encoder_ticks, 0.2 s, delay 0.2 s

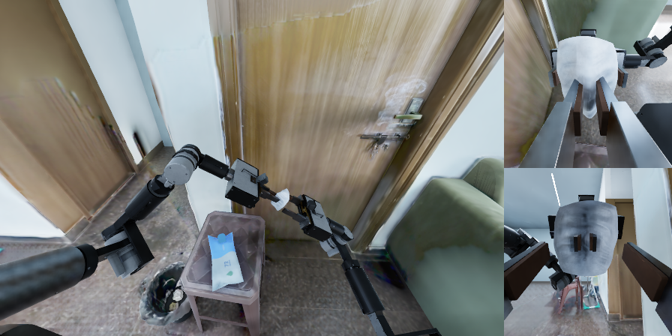R joints 117 -93 -97 -69 123 79 -89, 522 -101 822, 2 84 54, 100 -2 -1, 66. L joints -138 -98 143 -104 -55 75 8, 521 -71 843, -1 -84 -54, -100 1 0, 9. Torso joints 357. Base. Camera 127 0 1239, 82 1 -58, 1 -100 -1
3385,993,947,1265,3449,2951,1038,66,482,931,3678,863,1422,2905,2138,9,357,0,0,2048

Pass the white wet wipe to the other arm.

3390,982,942,1252,3439,2934,1048,35,481,931,3678,863,1422,2905,2138,0,357,0,0,2048
